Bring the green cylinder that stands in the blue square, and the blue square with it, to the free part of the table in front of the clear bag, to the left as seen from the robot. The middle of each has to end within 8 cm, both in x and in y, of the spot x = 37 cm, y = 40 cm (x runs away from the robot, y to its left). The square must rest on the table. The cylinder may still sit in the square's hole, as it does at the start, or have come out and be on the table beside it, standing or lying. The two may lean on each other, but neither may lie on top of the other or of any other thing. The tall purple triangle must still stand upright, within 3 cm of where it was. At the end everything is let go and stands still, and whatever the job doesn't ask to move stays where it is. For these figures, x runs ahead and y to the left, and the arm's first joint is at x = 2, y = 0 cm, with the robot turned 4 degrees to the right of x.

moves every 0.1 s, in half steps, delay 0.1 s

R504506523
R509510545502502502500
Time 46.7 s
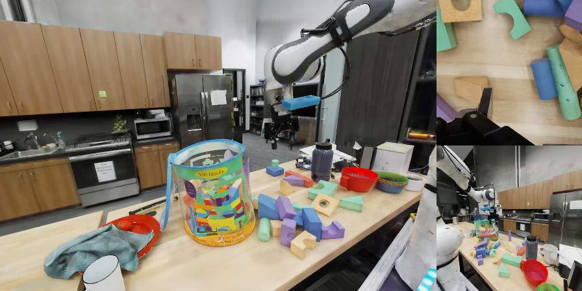C516 R560553412510599495411507454088e634458332

R514516574502504502500
R518520596
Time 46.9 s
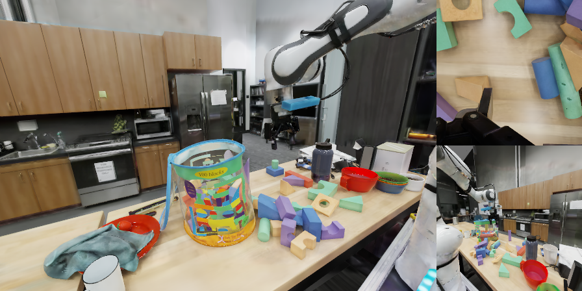C516 R561554415509599495411506455088e633458333

R516518594502502502500
R513518600
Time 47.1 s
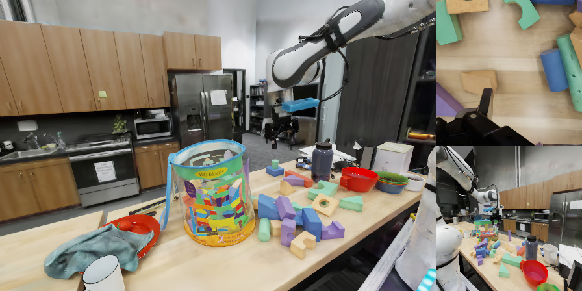C516 R563556423508600495410506457088e631458336

R511518602502500502500
R513516608502500502500
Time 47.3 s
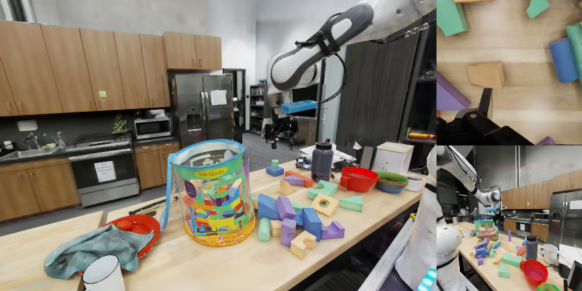C516 R564558429508600495409505458088e629458340

R509512585
R511512588502500500500
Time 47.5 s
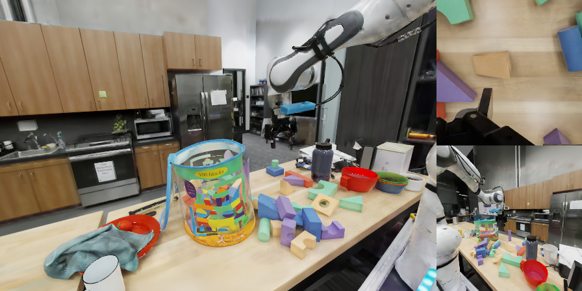C516 R565559434507600495409504459088e628458343

R510514592
R513516602504500500500
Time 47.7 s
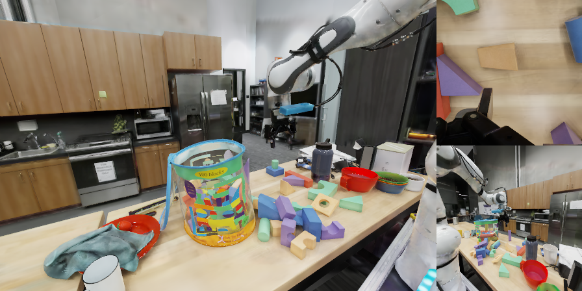C516 R566560440507600495409504460088e626459347

R511512584
R511516588502500500500
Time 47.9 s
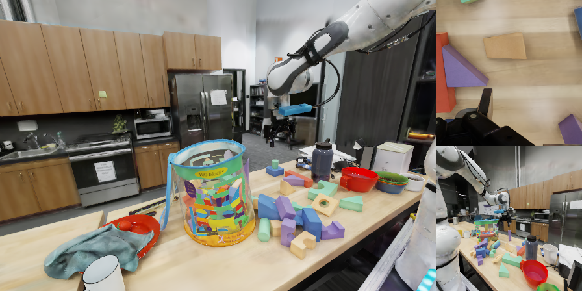C516 R567562446506600496408504461088e624459351

R512518592502500502500
R513520604504500502500
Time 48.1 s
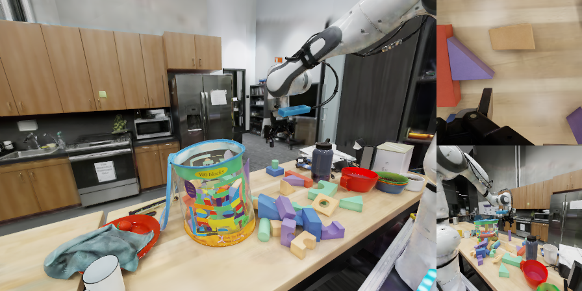C516 R568563451505600496408504462088e622460355

R511516586
R511520586502500502500
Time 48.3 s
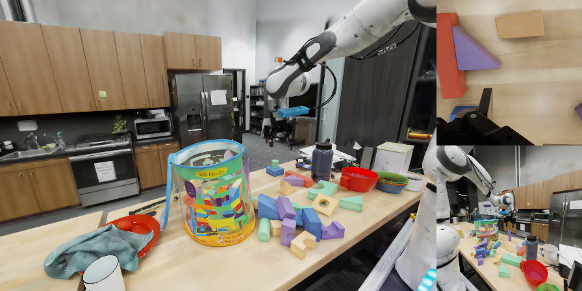C516 R570564456505600497407503462088e621461358

R509524589502500502500
R511528600502502502500
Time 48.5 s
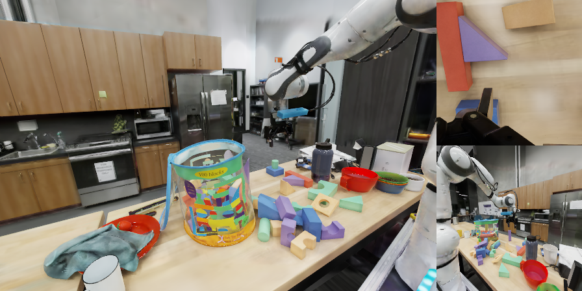C516 R571566462505600497407503463088e620462362

R507522581
R507528583502500502500
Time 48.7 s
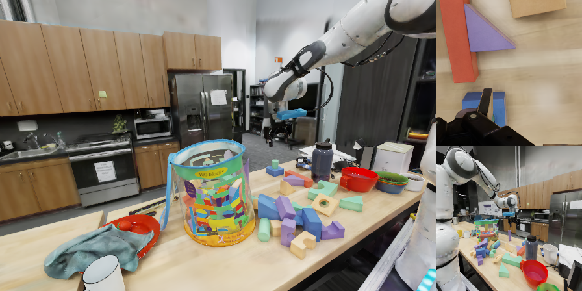C516 R572569467505600497407504465088e618464366

R505532587502500504500
R508536595504500504500
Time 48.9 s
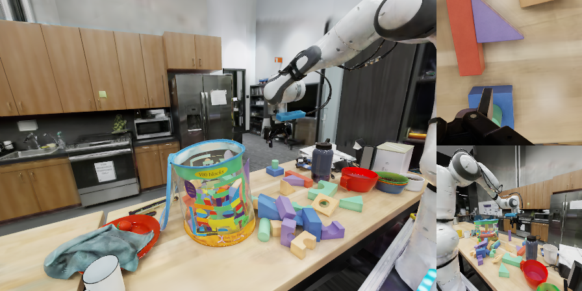C516 R573570471505600498406504465088e617465369

R506528579
R504536579501502506500
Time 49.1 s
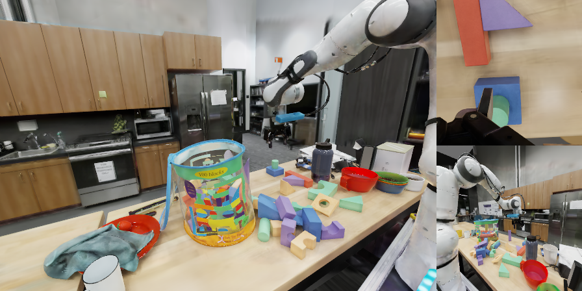C516 R575574478505600499406504466088e616468374

R503540581501502506500
R503544587501502508500
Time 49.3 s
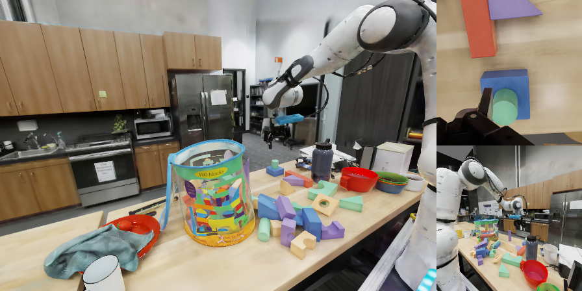C516 R575576482504600499406504467088e614470378

R502536575499500506500
R501538568499500506500
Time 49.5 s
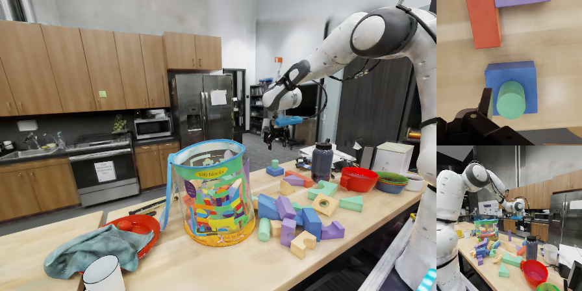C516 R577580487504600499405503467088e613472382

R497534562501500506500
R496532558501500506500
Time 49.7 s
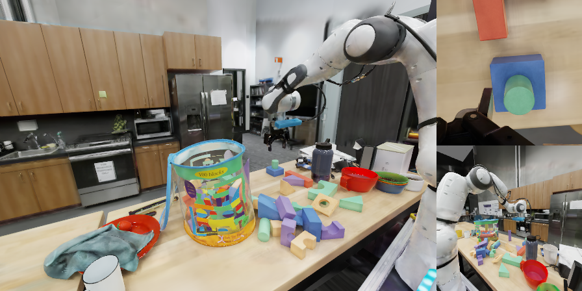C516 R577582490504600499405503468088e613474384

R496528552501500506500
R497520544
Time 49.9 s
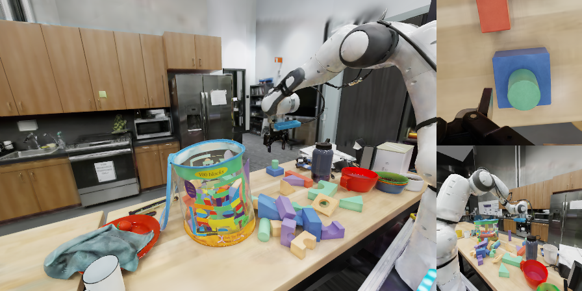C516 R577584492503600499405503468088e612476387

R496516538
R496514534501500506500
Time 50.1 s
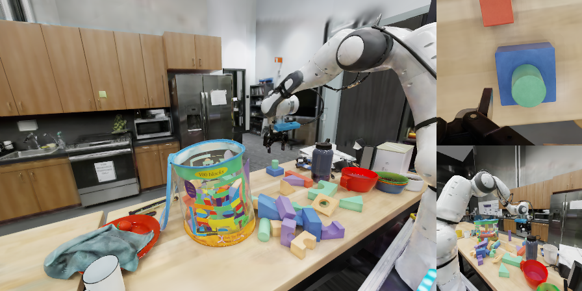C516 R578586495503600499405502469088e612478389

R495512530501500506500
R497512528501500506500
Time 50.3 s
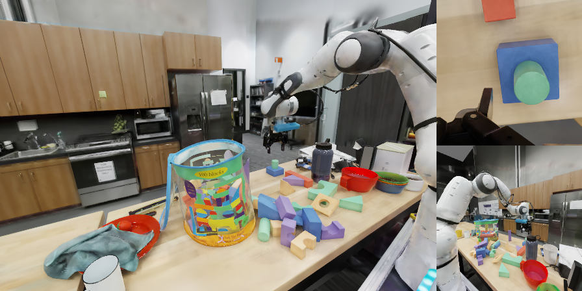C516 R578587496502600499405502469088e612479390

R497514528
R497514528
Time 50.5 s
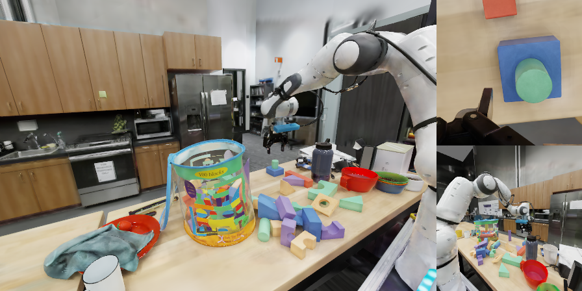C516 R578588497502600499405502470088e612479391

R495510524
R496506520
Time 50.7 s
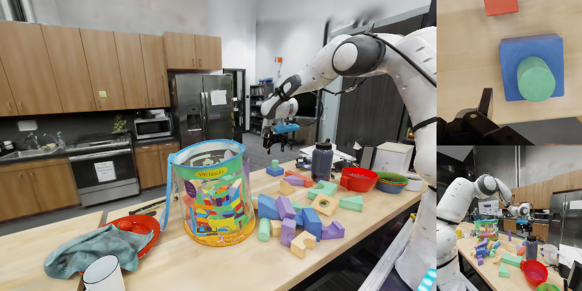C516 R578589498502600499405502470088e611480392

R494500517
R494498515
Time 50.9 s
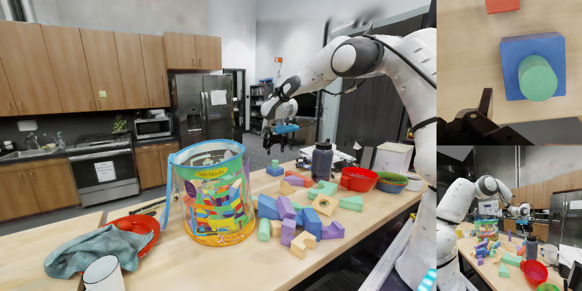C516 R578589498502600499405501470088e611481392

R497498512
R497500508
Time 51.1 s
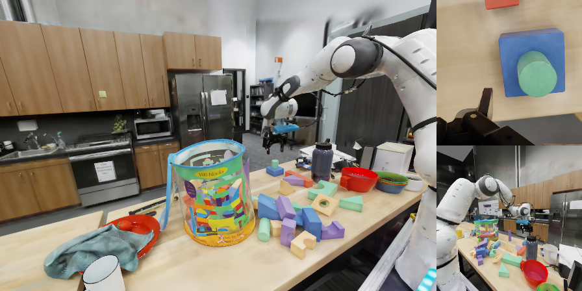C516 R577589500500600500405500469088e611481393

hold
hold
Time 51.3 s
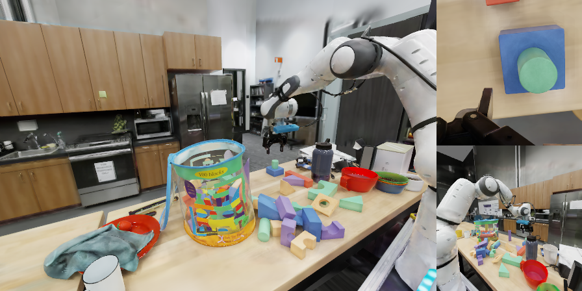C516 R577589500500600500405500469088e611481393

hold
hold
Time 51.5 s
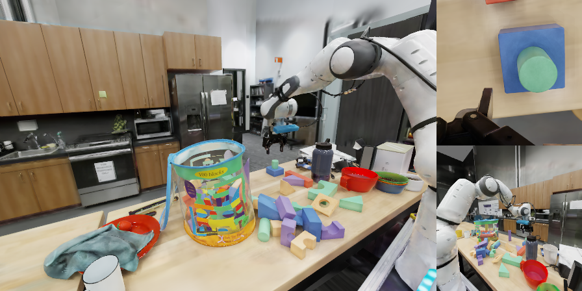C516 R577589500500600500405500469088e611482393

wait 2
R502514498
R504528500
R504554502
R506576503
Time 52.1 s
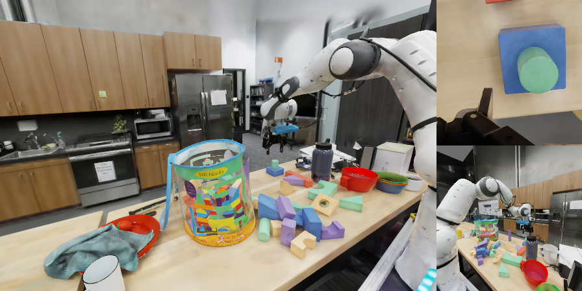C516 R577593501500600500405500469088e610483394

R506582501
R506580497
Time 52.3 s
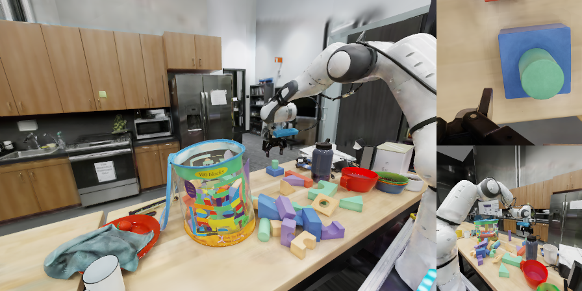C516 R577598501500600500405500469088e610485396

R505562494
R503544494
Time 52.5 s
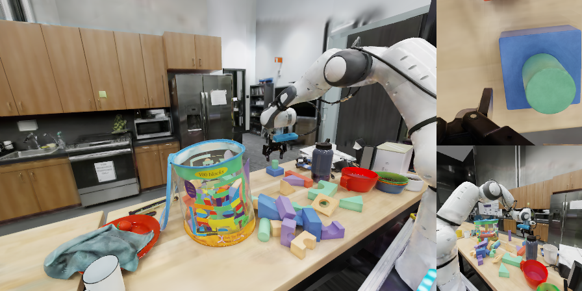C516 R578604501501600500405500469088e609488398

R501522492500502502460
R501508492500500502460
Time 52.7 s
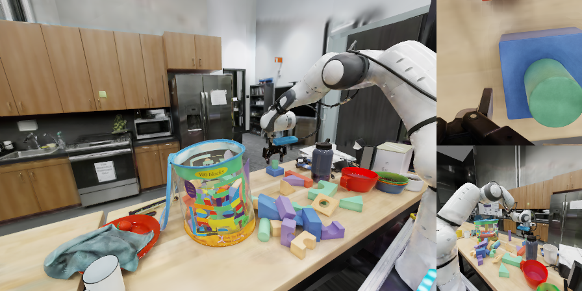C516 R578606501501600500405500469086e609488399

R501500492500500502460
R503498492500500500460
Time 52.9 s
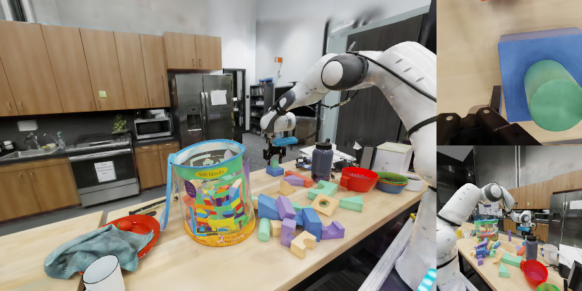C516 R578607501500600500405500469066e609489399

R503498492500500500460
R503498492500500500460
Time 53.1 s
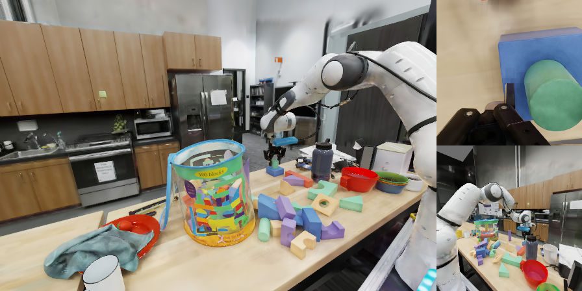C516 R578607502500600500405500469042e609489399

R503498492500500500460
R503498492500500500463
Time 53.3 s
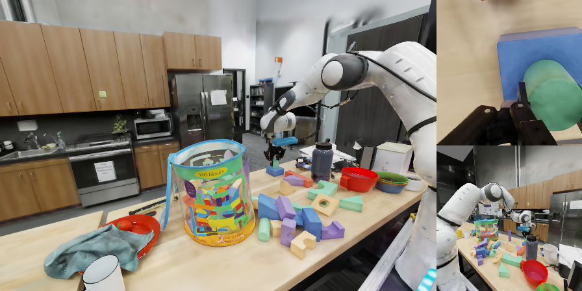C516 R578607502500600500405500469035e609489399

R503498492500500500465
R501498492500500500465
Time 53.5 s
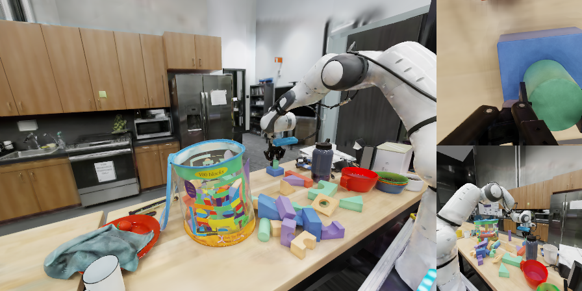C516 R578606501500600500405500469035e609488399

R501498492500500500465
R501498492
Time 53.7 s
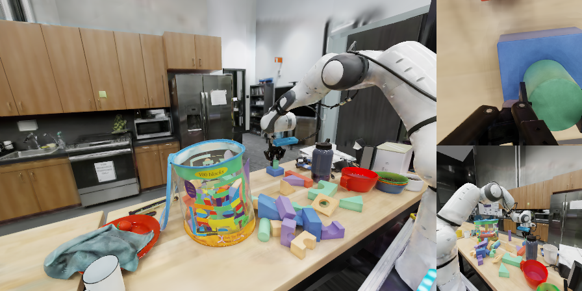C516 R578606501500600500405500469035e609488399

R501498494
hold
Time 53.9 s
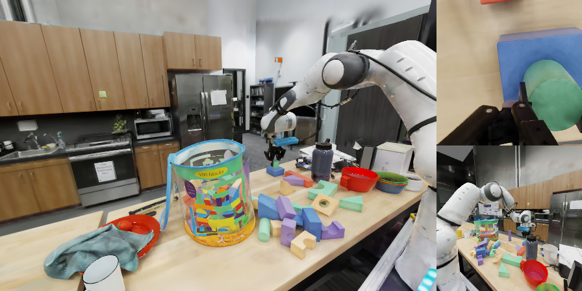C516 R578606500500600500405500469035e609488398

hold
R498482502
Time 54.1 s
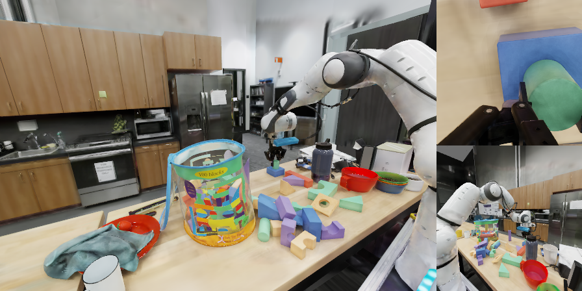C516 R578606500500600500405500469035e609487398

R500464504
R500438502
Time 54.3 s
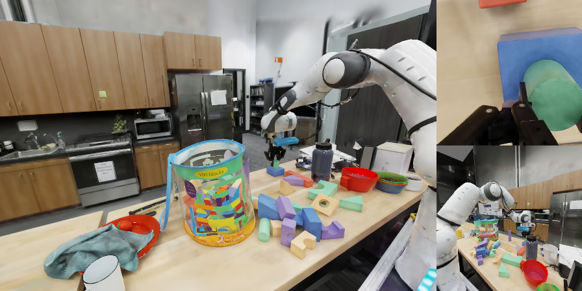C516 R578604501500600501405500469035e609487397

R502418500
R502432496
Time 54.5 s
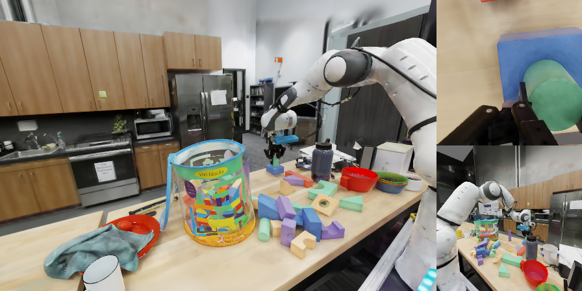C516 R577599501499600502405499469035e610485396

R505454494
R505480494
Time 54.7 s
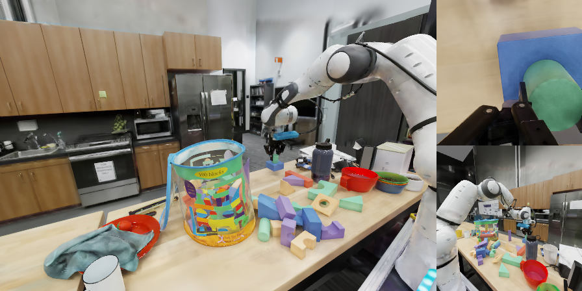C516 R577595501499600502405499469035e611483395

R507498495494500497490
R507504495494500495490
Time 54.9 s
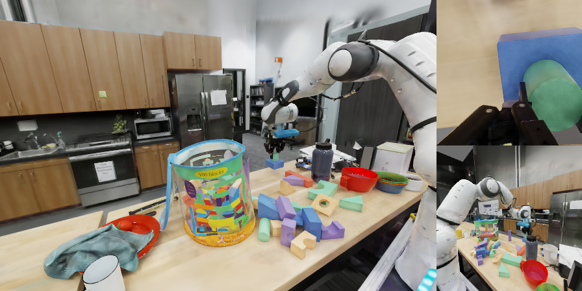C516 R577595501499600501405499469035e611483394

R504502498
hold
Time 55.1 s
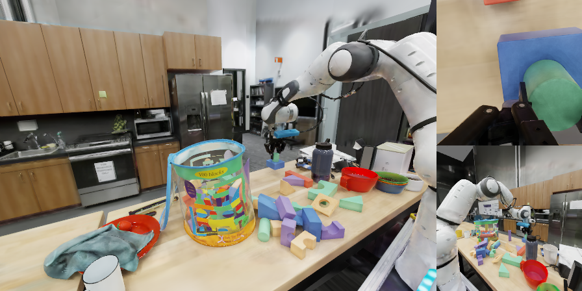C516 R578595500499600500405499469035e611483394

R501498506
R499498508
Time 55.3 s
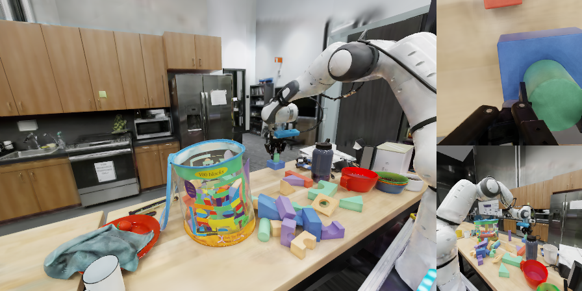C516 R578595499500600499405500469035e611483394

R497498510
R497500508
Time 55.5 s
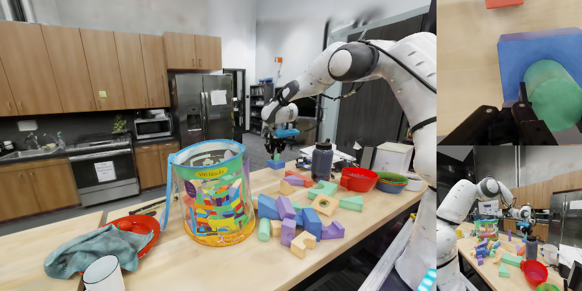C516 R578594500500600499405500469035e611483394

R497502506
R498504504
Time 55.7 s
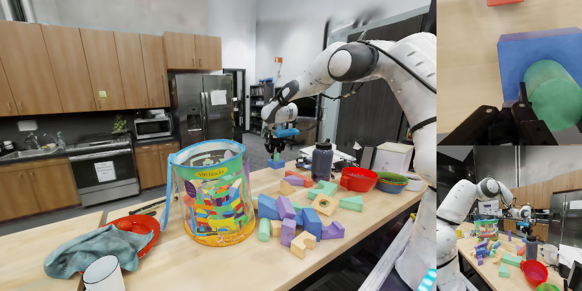C516 R578594500500600500405500469035e611483395

R498504502
hold
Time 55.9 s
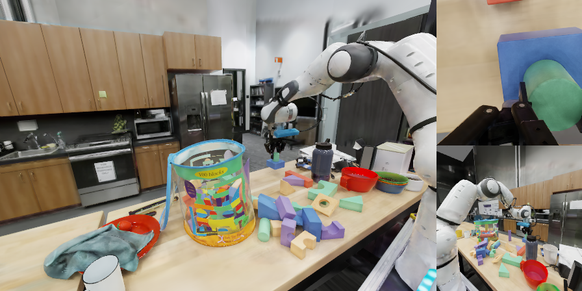C516 R578595501500600499405500469035e611484395

hold
hold
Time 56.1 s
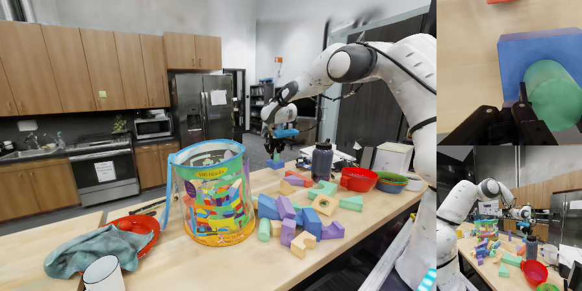C516 R578595501500600499405500469035e611484395

hold
hold
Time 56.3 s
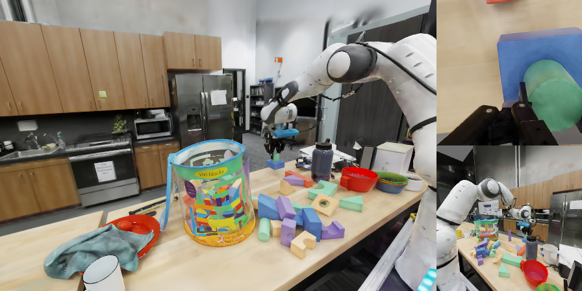C516 R578595501500600499405500469035e610484395

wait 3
R500482484
R499464470500502500490
R496438447500504500490
